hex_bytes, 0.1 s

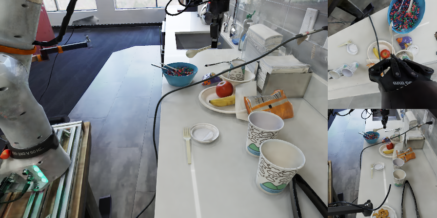R 189 231 795, -2 100 -8, 37 8 92, 3. Camera 446, -2 55 83, 100 4 0

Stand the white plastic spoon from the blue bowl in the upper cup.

7A47727F581F7BA852FFF
